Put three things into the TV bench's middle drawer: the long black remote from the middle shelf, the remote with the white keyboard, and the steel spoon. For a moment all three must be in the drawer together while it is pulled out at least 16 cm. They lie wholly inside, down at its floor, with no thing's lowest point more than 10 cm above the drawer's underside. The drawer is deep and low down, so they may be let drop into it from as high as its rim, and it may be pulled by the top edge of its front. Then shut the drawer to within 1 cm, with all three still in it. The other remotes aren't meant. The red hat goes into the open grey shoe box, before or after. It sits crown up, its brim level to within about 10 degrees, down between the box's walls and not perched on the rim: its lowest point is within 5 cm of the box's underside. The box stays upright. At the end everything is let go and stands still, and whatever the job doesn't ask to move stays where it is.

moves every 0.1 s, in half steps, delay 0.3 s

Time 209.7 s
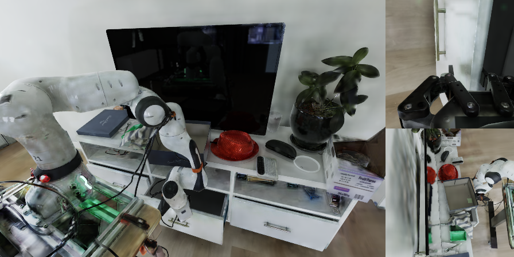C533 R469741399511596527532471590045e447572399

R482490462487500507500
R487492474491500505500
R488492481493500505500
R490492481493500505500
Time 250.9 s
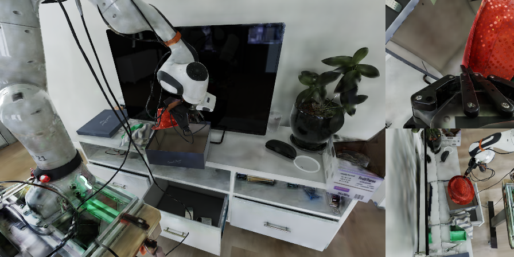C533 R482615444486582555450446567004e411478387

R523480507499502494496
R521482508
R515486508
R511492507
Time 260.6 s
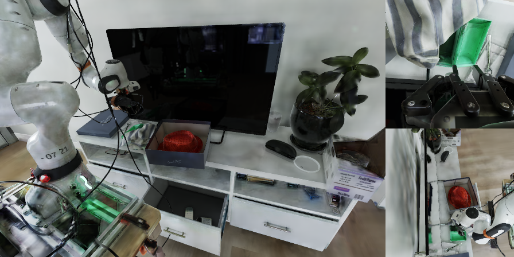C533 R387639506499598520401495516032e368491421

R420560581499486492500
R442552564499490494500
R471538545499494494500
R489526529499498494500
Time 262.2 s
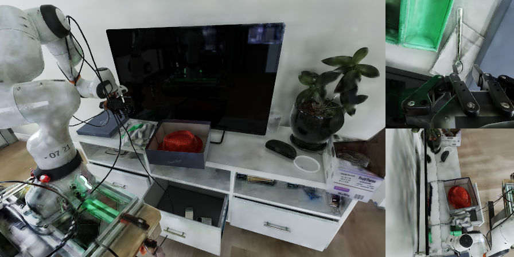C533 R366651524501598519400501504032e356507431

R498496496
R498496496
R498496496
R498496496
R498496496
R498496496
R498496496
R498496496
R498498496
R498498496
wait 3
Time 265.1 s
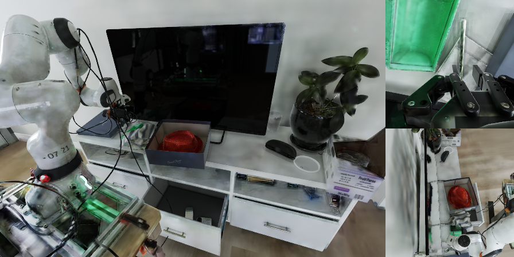C533 R366667521500599515400499503032e358517437

R505522523
R506518521
R506518519
R506518517
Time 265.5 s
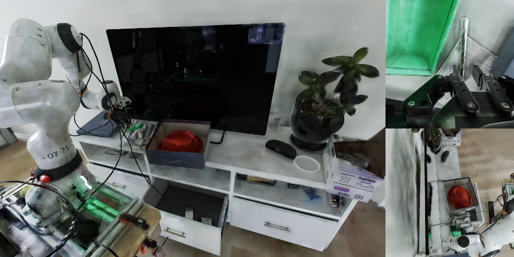C533 R366670522500599516400499503032e358521439

R506518515
R503514510
R501508506
R500502504
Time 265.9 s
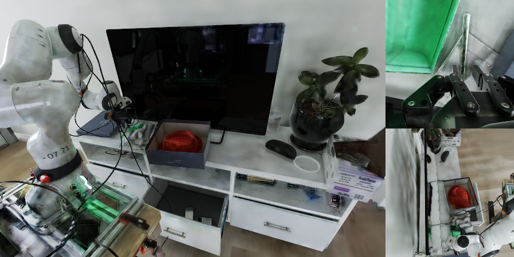C533 R367671524500599517400500502032e358522439

hold
hold
hold
hold
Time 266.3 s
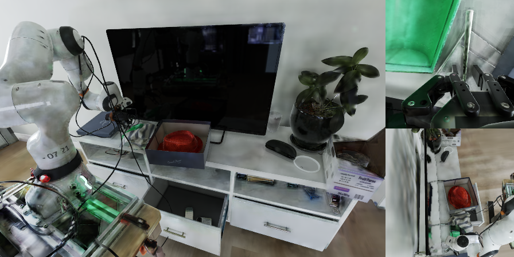C533 R367672525500598518400500502032e358523440

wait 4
R498502498498500500468
R498502498498500500468
R498502496498500500471
R501504494496500500481
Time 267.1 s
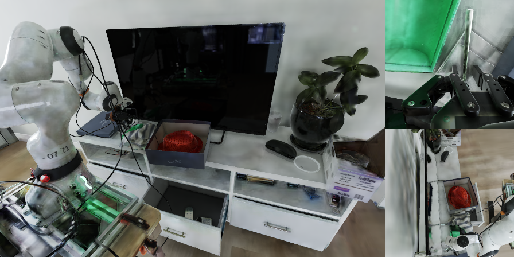C533 R367672525500598518400500502029e358523440

R499504492496500500491
R499502492496500500493
R499502492496500500493
R499502492496500500493
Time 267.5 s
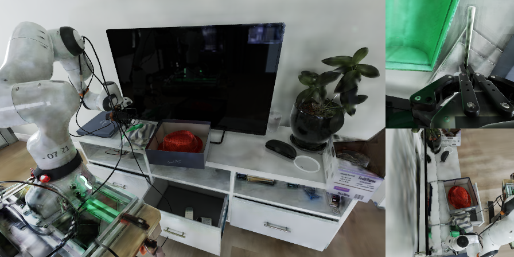C533 R367672525500598518400500502007e358523439

R499502492
R499502492
R497476488
R496452481
R488424464496502502493
R482396448493502505493
R473390422489506511493
R467394400486508518493
R457408366479512528493
R446424339476514535493
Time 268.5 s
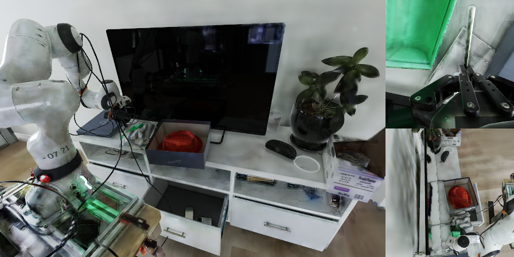C533 R365666523498599517400498502007e359517437

R455436318473520541493
R466442305473524543493
R491450300473530539493
R509456300476534537493
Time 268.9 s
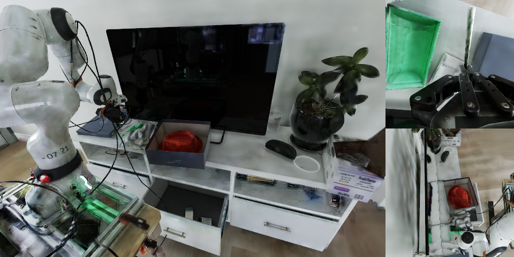C533 R357660505485599507402484512007e364505432

R527464302478538534493e603430441
R539472305478540530493e605442444
R557484315483544526493
R570496325485548524493
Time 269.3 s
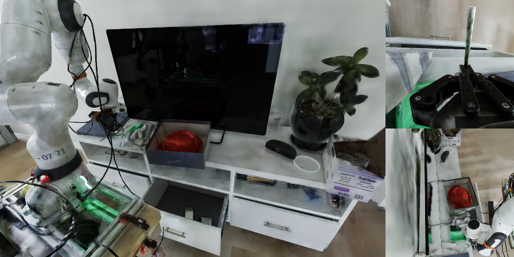C533 R356659477466594499411468532007e377497428

R587512343494552521493
R597528358498554518493
R606546379504556517493
R615560394508558515493
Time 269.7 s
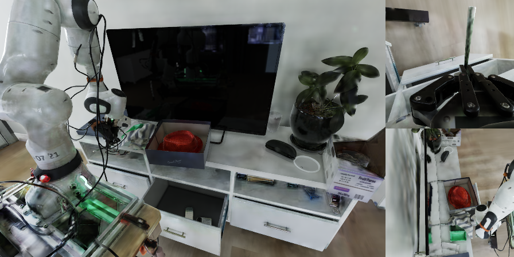C533 R365661451454589501427461556007e394496424

R625574414515560512493
R633584425517562508493
R639594444520562504493
R642600456522560503493
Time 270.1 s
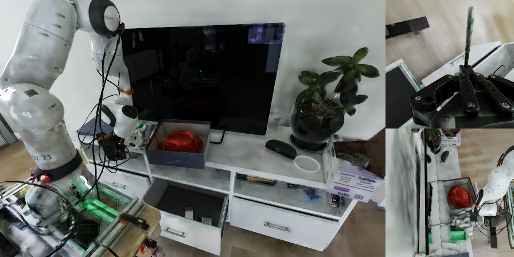C533 R382669433450585517449455574007e414503420

R636610469520556498493e603616466
R631616479519552496493e588624468
R622624490515546494493
R613628499513542491493
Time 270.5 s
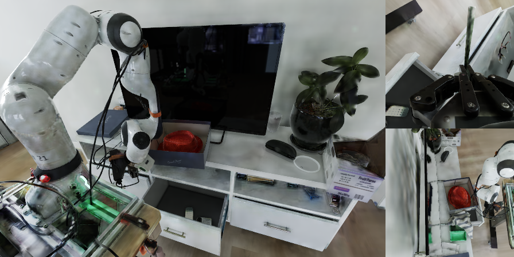C533 R402683424457581541475447581007e432517415

R608630510513538489493
R603632514511536489493
R598632519510534487493
R596632523510532487493
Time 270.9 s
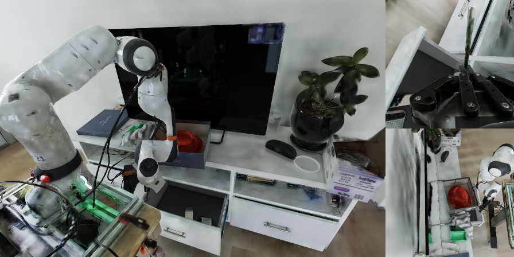C533 R419701423472579555492441581007e443536410

R591632529508528485493
R589632532508526485493
R581622533506522485493
R574614537506520485493e475616491
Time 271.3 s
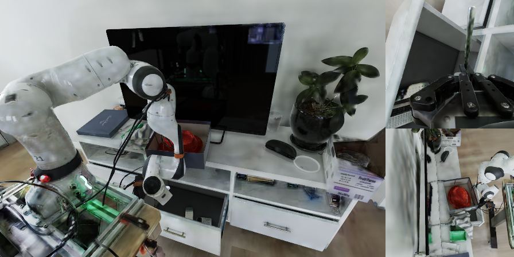C533 R433723427488578562502438579007e445557407

R559588531505514489493
R547566526503510490493
R534538518503504494493
R525516513
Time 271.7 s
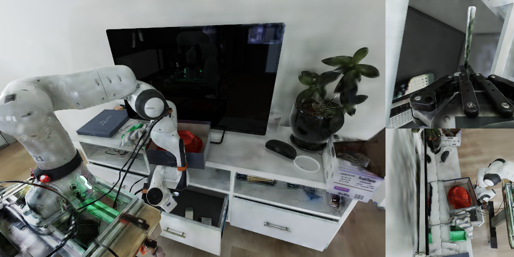C533 R441738431499577564506437577007e444570406

R519502510
R515494508
R513490508
R511488505
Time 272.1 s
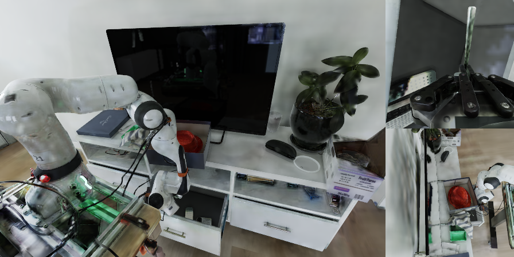C533 R444744432502576565506435576007e442578404

R507490505
R506490503
R504490500
R504492496
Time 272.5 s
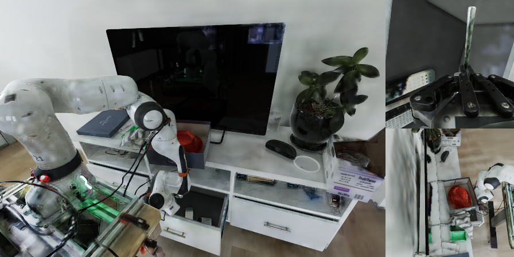C533 R445744433502576565505435576007e441578405

R502492496
R499494494
R494496495
R494498495
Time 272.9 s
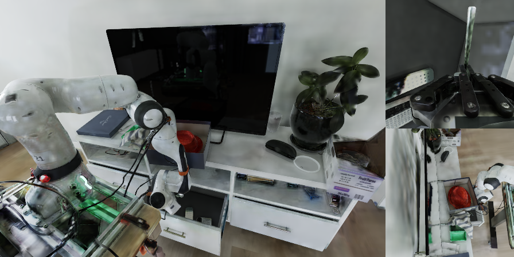C533 R446743434502576565505435576007e441577405

hold
hold
hold
hold
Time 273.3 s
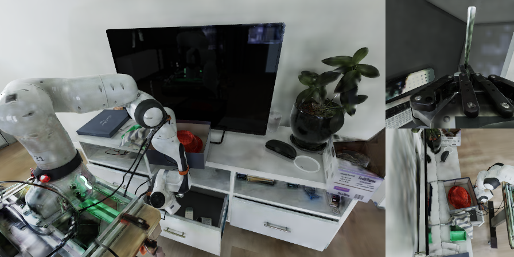C533 R445742433502576564506436576007e441577406

hold
R502500500500500500521
R502498500500500500521
R502498498500500500520
R502498498500500500511
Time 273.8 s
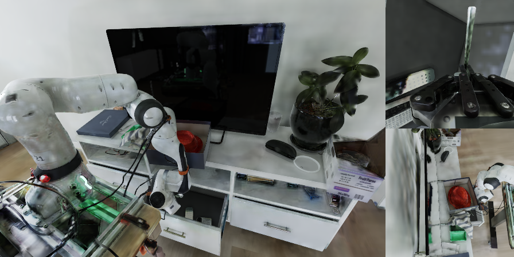C533 R445742433502576564506436576008e441577406

R500498496
R500498496
R499498494
R501498494
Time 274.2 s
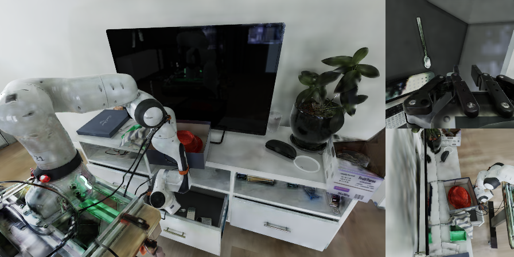C533 R446742433502576564506436576028e442576406

R505484478492504501500
R509472461484508502500
R514450427469512505500
R519430404459516507500
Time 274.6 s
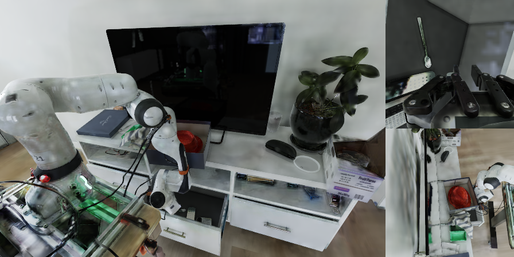C533 R446742431502578563507437578028e442574406

R518420377450520510500
R516416363444522512500
R507428356446522512500
R499444355448522510500
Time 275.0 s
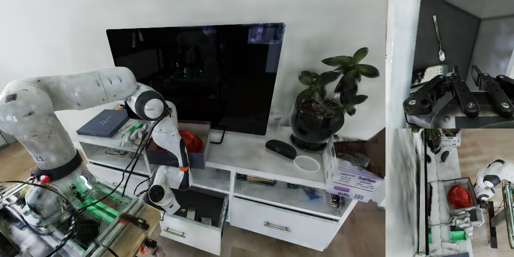C533 R449735415504590544515456589028e444565407

R494474362453520509500e487488523
R489502370457520509500e484520518
R490538398467516506500
R491568422475510503500
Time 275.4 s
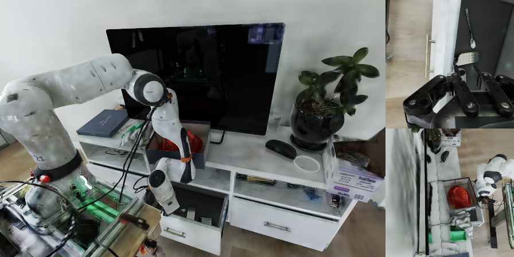C533 R451727395502598520526480594028e444558409

R494584451484506500500
R495592469490502499500
R498574482494500499500
R501554490
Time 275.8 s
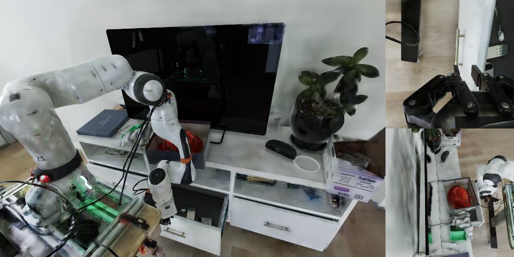C533 R449729382500600506533494594028e443561411

R505536494
R506526497
R506522499
R502518498
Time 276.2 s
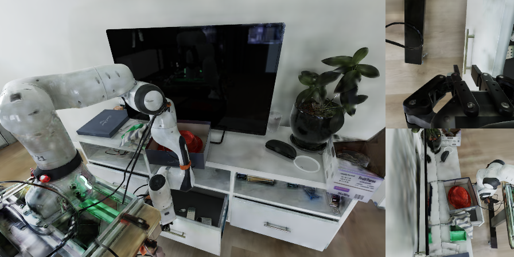C533 R448736380500600504534496594028e441568410

R498514496
R496508498
R496504498
hold
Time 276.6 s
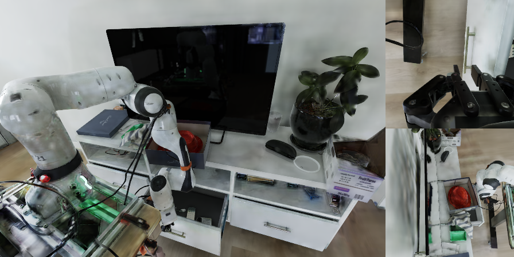C533 R449738380501600503533497594028e441570410

hold
R502496502
R502496502
R500496502
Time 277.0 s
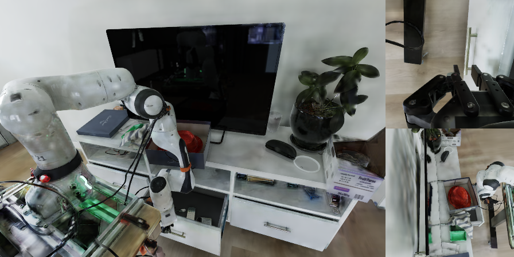C533 R449739380501600503533497594028e441572410

R500496502
R500496502
R500496502
R500496502
R500496502
R500496502
R500496502
R500496500
R498496500
R498496500
R498498500
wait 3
R504500515506500499500
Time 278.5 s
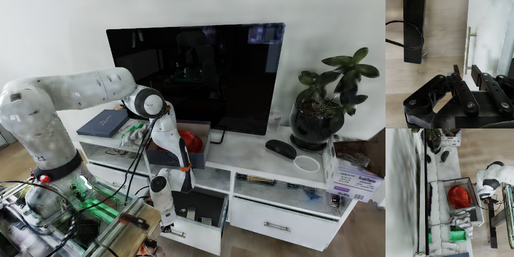C533 R450738380501600503533496594028e441571410

R509502529511500495500
R516504550519500494500
R519506563523500493500
R525506579529500489500
R528506590534500488500
R539508613542500485500
R546506628544498481500
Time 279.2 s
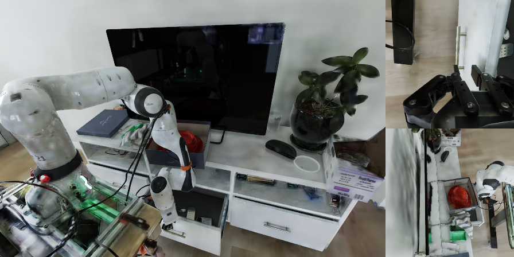C533 R451739387503599512534488593028e441570410

R551506633546498481500
R553506633547498479500
R555506633547500479500
R556508629547500479500
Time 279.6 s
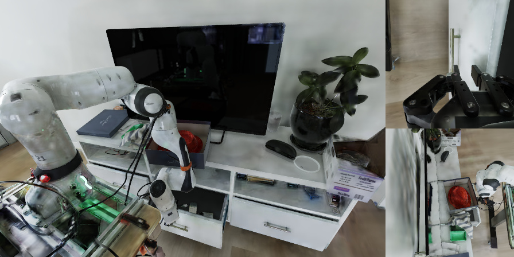C533 R455740400509595530533469589028e441570410

R555510619542500481500
R554514611539500480500
R548516594532500482500
R543516581526500485500
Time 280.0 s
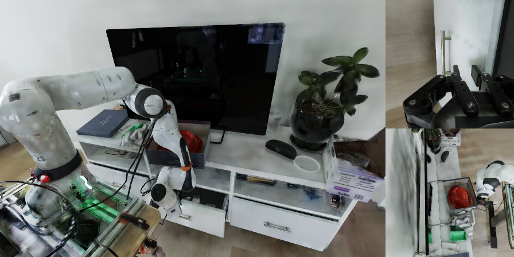C533 R460740415514588546531452582028e442571409

R539516567522500486500
R536514556517500488500
R529514542513500489500
R525514527511500489500
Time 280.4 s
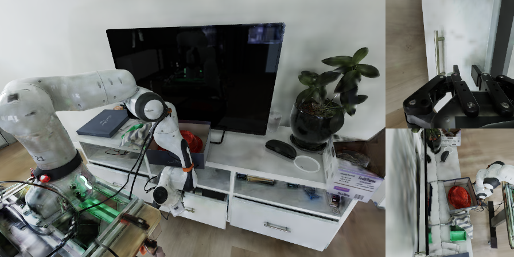C533 R464740426517581556529442576028e442573407

R520512518509500491500
R519512512507500491500
R517512510507500493500
R517512510507500493500
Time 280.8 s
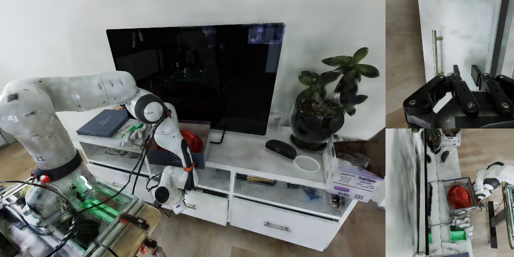C533 R465740430518579558528439574028e441575407

R515510510507500493500
R511506509505500494500
R507504507
R503500506
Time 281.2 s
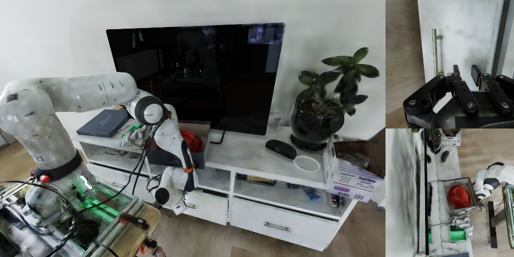C533 R466741430520578560527437573028e442576406

R501500506
R500498504
hold
hold
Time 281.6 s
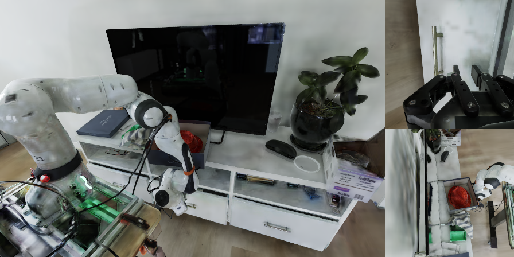C533 R467742431521577561526436572028e442577404

R494492485494500501540
R488484468490500503540
R477470439479500508540
R470456412471500511540
R464446395466500512537
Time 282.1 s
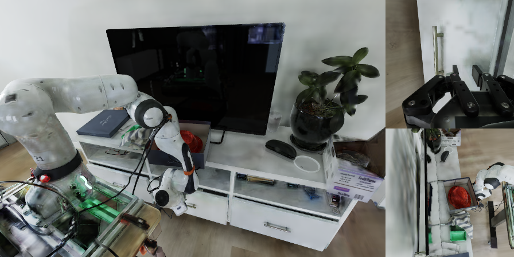C533 R467742430521578559526437573045e442576405

R461440387464500512528
R463446401471500511518
R465452417475500509509
R473464440481500506500
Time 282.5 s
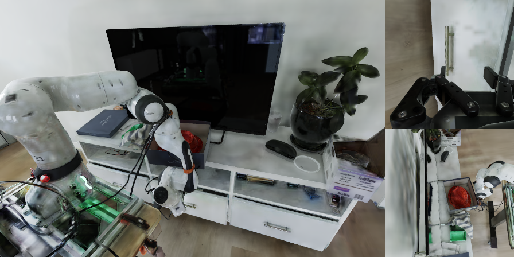C533 R464738419517585550528447580082e444571405

R479472455485500504500
R484478464487500505500
R486482468489500505500
R488484468490500503500
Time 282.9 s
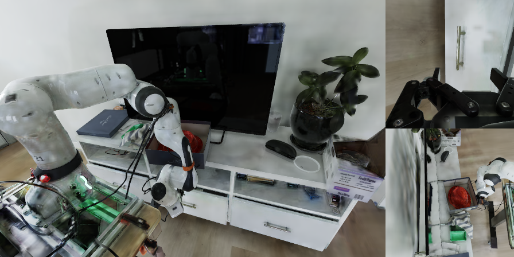C533 R462735414516588545530452582087e445566406

R487484470490500503500
R491484475492500503500
R494488485494500501500
R499492494
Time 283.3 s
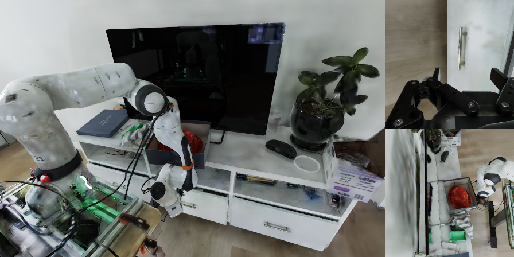C533 R460734412515589543530455584087e445565407

hold
hold
R500504500
R500504500
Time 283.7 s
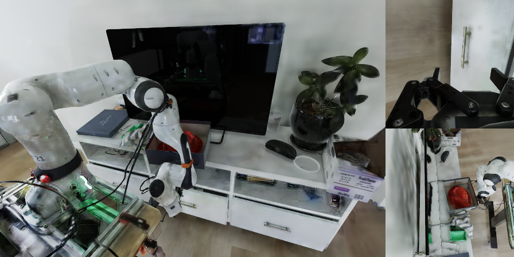C533 R460733410515590541529457585087e444563408

R502504500
R502504500
R502504500
R502504500
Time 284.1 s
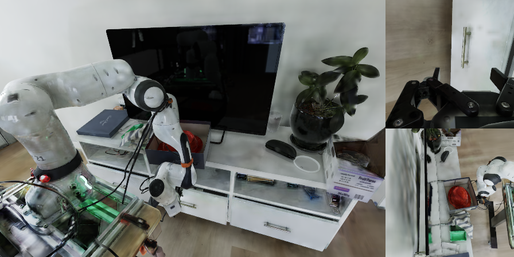C533 R460733410515590541530457585087e444563408

R502504500
R502504500
R500504500
R502504500
R502504500
R500504500
R500504500
R498504500
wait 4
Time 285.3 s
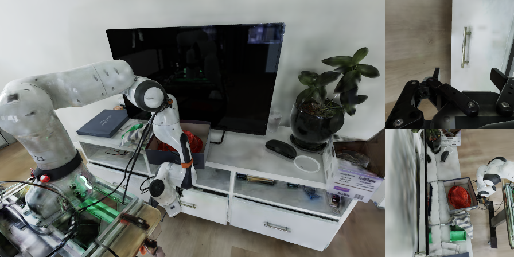C533 R460733410515590541530457585087e444563408

hold
hold
hold
hold
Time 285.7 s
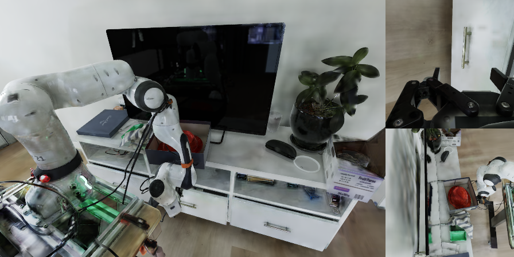C533 R460733410515590541530457585087e444564408

hold
hold
hold
hold
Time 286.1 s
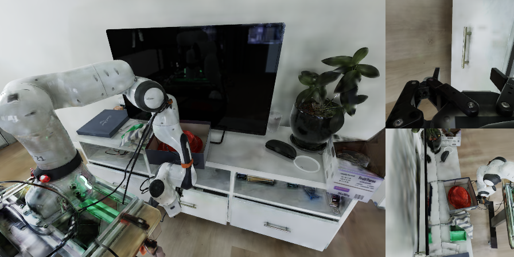C533 R460733410515590541530457585087e444564408

hold
hold
hold
hold
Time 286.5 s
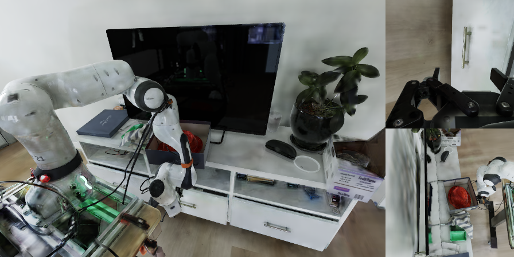C533 R460733410515590541530457585087e444564408

done
